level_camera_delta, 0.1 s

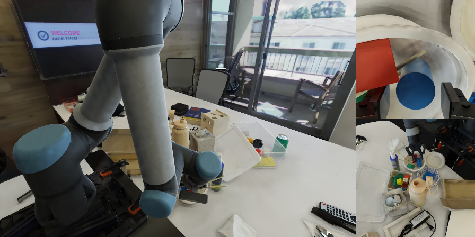R 19 574 526, -22 83 51, -97 -26 0, 40. Camera 645, -1 44 90, 100 2 0

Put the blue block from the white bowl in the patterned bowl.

R499504502500500500501
